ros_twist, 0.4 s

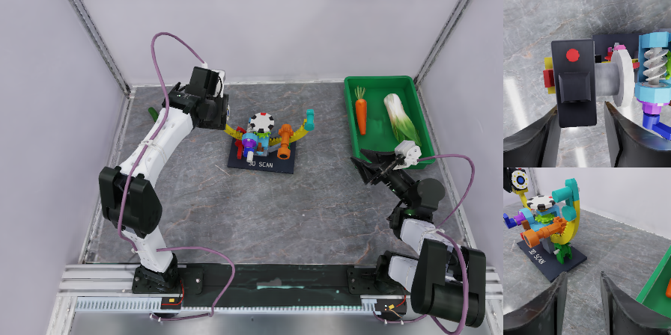R 295 -234 202, 75 64 15, 65 -76 0, 33. L 416 168 192, 59 -11 -80, -16 -99 2, 42. Camera -149 24 948, 48 4 -88, 1 -100 -4

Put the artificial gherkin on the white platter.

right_twist: {linear: {x: 0.000, y: 0.000, z: 0.000}, angular: {x: 0.00, y: 0.00, z: 0.00}}
right_gripper: {position: 0.033}
left_twist: {linear: {x: 0.000, y: 0.000, z: -0.002}, angular: {x: -0.01, y: 0.01, z: 0.00}}
left_gripper: {position: 0.043}
